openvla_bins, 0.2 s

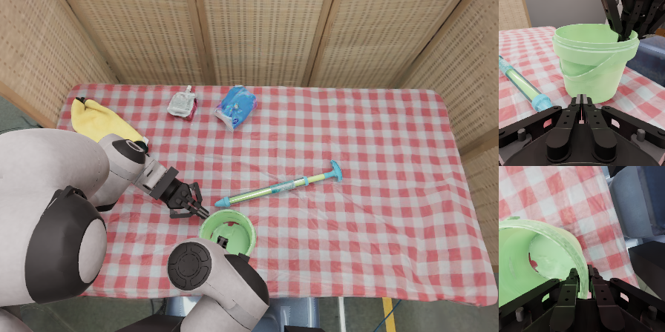R -85 252 726, 2 32 95, -37 88 -29, 10. L -136 139 814, 76 61 22, -53 79 -31, 1. Camera 861, 1 -36 -93

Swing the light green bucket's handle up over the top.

128 128 128 128 128 128 1 137 134 126 128 128 128 1
